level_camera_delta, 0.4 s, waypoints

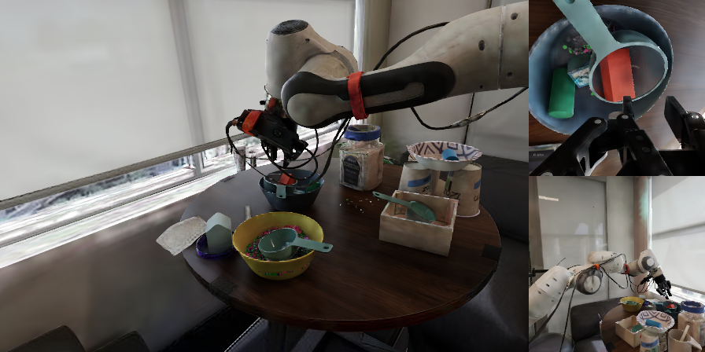R 22 274 772, -6 90 44, -78 -32 54, 36. Camera 401, -3 38 93, 100 7 0

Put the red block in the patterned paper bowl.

R503509504497505500501
